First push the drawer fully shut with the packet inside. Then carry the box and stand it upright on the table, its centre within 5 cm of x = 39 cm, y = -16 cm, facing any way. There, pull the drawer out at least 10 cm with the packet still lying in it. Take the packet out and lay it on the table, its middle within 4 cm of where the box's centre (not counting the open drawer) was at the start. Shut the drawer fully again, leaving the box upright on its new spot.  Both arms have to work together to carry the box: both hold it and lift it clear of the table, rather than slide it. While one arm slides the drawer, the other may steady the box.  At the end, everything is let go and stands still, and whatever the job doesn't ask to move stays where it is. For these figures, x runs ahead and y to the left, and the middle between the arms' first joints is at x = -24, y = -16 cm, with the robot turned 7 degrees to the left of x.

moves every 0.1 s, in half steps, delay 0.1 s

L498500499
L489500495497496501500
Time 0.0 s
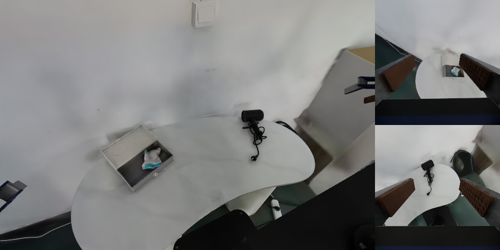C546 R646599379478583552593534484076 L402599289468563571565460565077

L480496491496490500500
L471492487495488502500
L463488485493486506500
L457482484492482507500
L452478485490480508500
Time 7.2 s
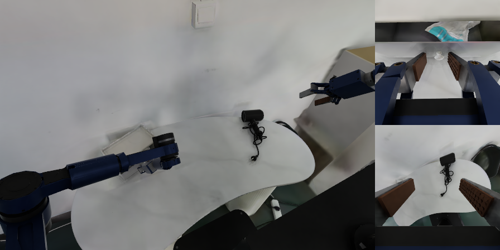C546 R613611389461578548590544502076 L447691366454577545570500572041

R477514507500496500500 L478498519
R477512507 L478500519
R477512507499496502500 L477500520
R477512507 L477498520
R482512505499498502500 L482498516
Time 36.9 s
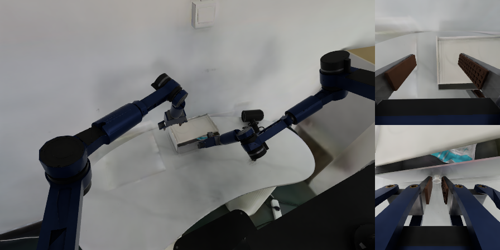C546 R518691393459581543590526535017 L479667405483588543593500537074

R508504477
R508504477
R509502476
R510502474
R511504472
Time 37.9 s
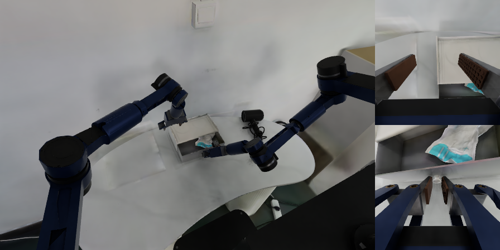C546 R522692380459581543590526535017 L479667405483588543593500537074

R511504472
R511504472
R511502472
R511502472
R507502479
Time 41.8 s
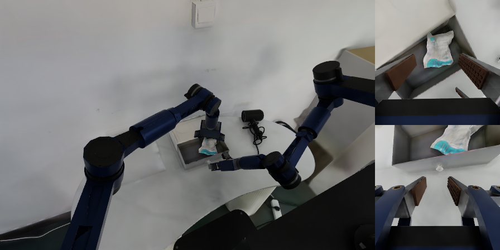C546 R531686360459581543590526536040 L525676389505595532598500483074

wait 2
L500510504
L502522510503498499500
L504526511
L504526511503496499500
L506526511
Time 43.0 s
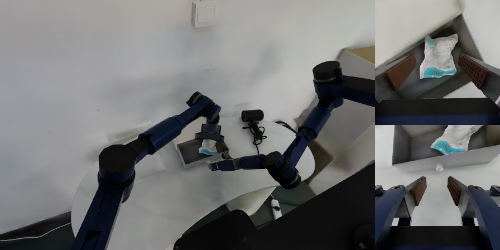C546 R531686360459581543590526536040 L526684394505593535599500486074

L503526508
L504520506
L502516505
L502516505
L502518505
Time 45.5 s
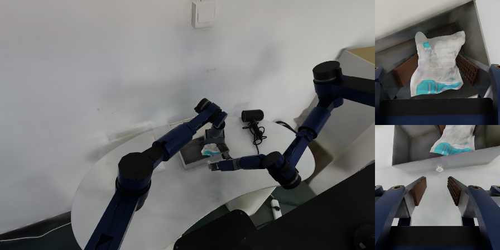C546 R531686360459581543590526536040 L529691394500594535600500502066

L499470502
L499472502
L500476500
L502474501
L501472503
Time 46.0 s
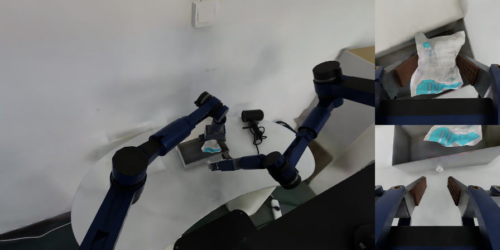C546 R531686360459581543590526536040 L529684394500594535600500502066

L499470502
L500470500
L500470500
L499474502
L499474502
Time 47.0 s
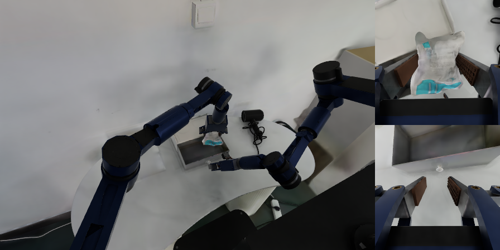C546 R531686360459581543590526536040 L529669394500594535600500502066

L502488501
hold
hold
hold
L487498505
L451500515500498500500
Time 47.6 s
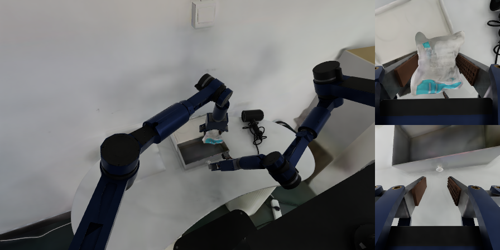C546 R531686360459581543590526536040 L529667394500593536600500502066

L402502527499494497500
L355504533497490497500
L317508530495488496500
L291512519495488496500
L275516502497486497500
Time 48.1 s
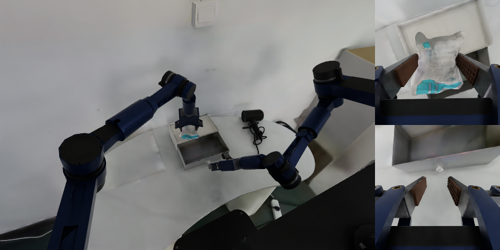C546 R531686360459581543590526536040 L501667400500594534600498507066

L270518483497484497500
L278518466496484498500
L300516457497486501500
L333514452497488501500
L375510456498492499500
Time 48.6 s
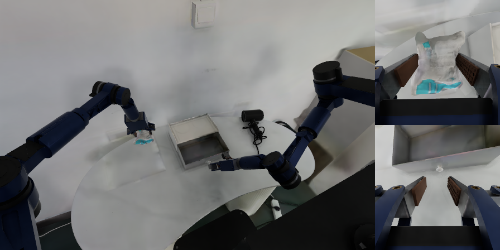C546 R531686360459581543590526536040 L445672396498595531598496519066

L425504472
L470502488
L495500497
hold
hold
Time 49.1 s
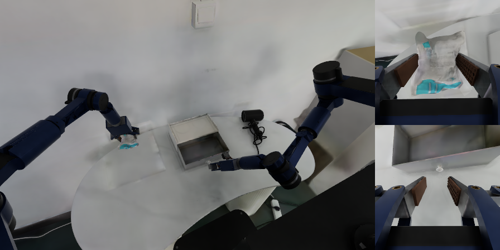C546 R531686360459581543590526536040 L427673390497595530597496522066

hold
L500512500
L498522499
R498506510 L498526499
R494514517 L497526501
R493518521 L498526499
R493518521 L498526499
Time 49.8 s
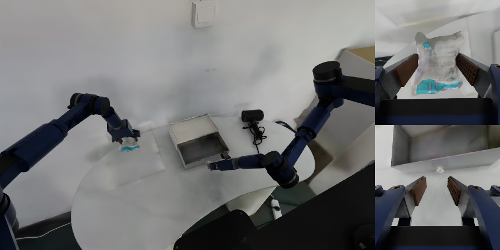C546 R529687362459581542589526536040 L427678390497595530597496522066

R493516521 L498526499
R493514521 L498526499
R493512525 L496526500
R493510525 L496526500
R490506526 L498526499
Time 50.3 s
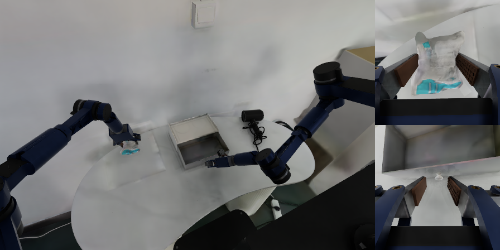C546 R527691368459581542589526536040 L426685390497595530597496522066

R490504526 L498526499
R490500526 L498526499
R490500526 L498526499
R489498528 L498526499
R491498529 L497526501
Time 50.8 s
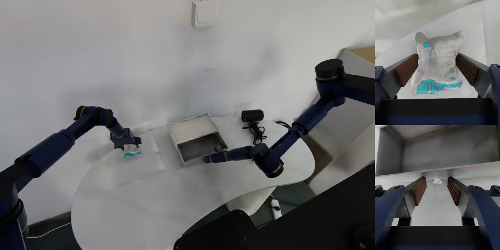C546 R525692374459581542589526536040 L426691390497595530597496522066

R491498529 L498520499
R490498526 L498514499
R490498526 L498512499
R490500526 L500512500
R490500526 L500508500500498500514
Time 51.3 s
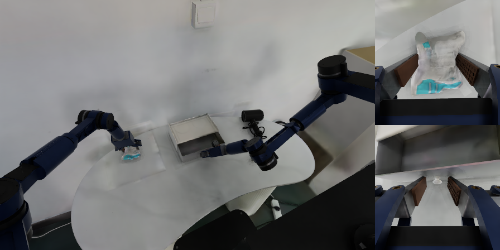C546 R522692381459581542589526536040 L425696390497595530597496522066

R490498526 L500502500500498500510
R489498528 L500500500500500500508
R489498528
R489498528
R490500526
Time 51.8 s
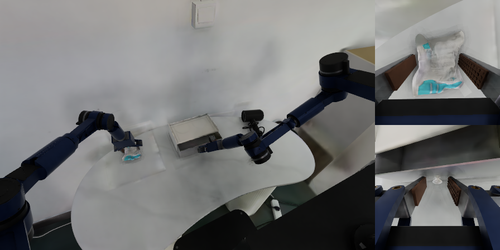C546 R519692388459581542589526536040 L425696390497595530597496523074

R492500527 L499492497
R492498527 L501482494
R489498528 L501478494
R490498526 L500478496
R493500519 L500480496
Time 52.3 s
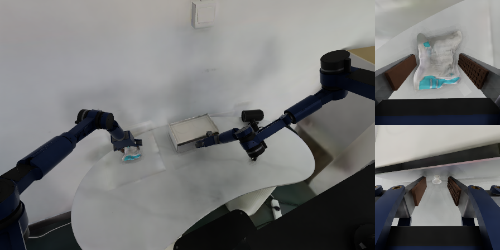C546 R517692394459581542590526536040 L426694389497595530597496523074

R495500511 L501480494
R496500509 L499480493
R498500510 L498478495
R498500510 L501478494
R495500511 L501478494
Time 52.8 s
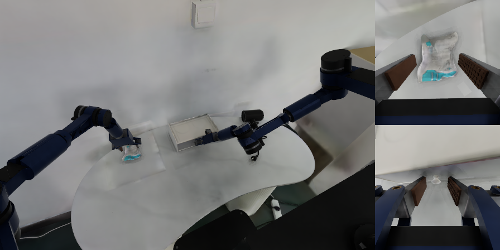C546 R516692398459581542590526536040 L426689387497595530597496523074

R501494498 L498480495
R508486484 L500480496
R506486483 L501478494
R504488486 L501478494
R504486486 L500478496
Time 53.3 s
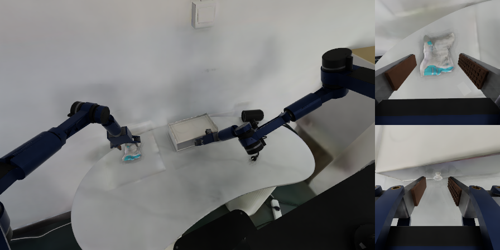C546 R516689396459581542589526536041 L426683385497595530597496523074

R504484486 L500480496
R506482487 L501480494
R507478485 L501478494
R504486491 L499486497
R502486492 L499488497
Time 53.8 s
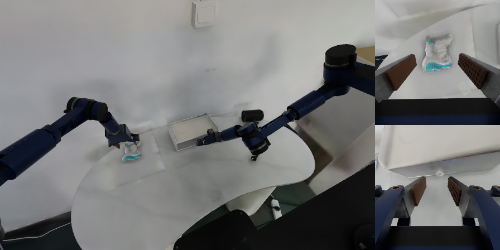C546 R517685392459581542589526536041 L426678384497595530597496522074

R505480489 L500486496
R505482489 L499488497
R502490496 L499494497
R500498500
hold
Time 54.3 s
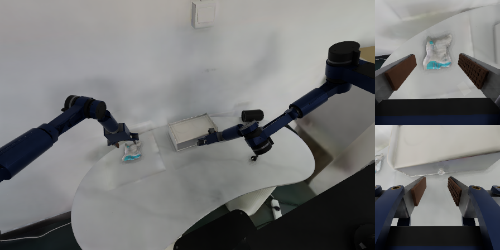C546 R518682390459581542589526536041 L426676383497595530597496522074

hold
hold
hold
hold
hold
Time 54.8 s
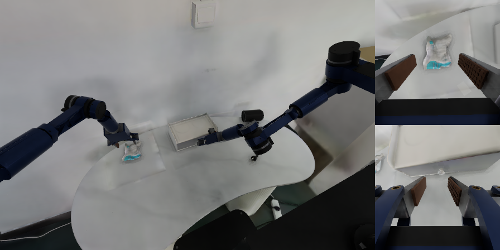C546 R518682390459581542589526536041 L426676383497595530597496522074

hold
hold
hold
hold
hold
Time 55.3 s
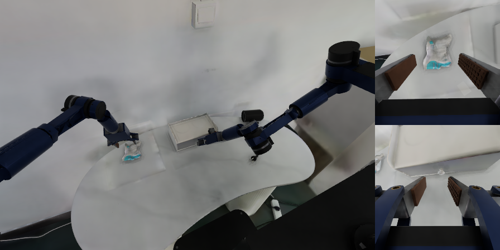C546 R518682390459581542589526536041 L426676383497595530597496523074

hold
hold
hold
hold
hold
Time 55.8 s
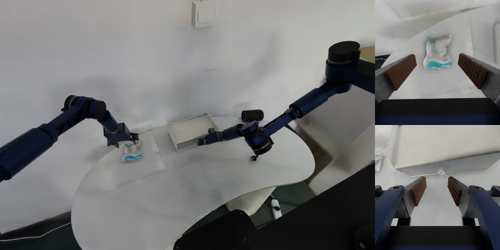C546 R518682390459581542589526536041 L426676383497595530597496523074

done
